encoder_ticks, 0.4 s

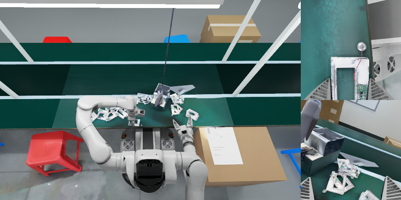R joints -155 5 6 -166 -21 -23 16, 367 -260 180, 93 0 -36, 13 -93 34, 119. L joints -16 37 119 -117 -49 61 -34, 415 119 16, -1 0 -100, -100 10 1, 61. Camera -162 14 1359, 51 -3 -86, -2 -100 2
289,2101,2113,154,1809,1790,2229,119,1863,2471,3404,718,1485,2738,1656,61

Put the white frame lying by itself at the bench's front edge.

289,2101,2113,154,1809,1790,2229,119,1863,2471,3405,718,1489,2737,1656,59
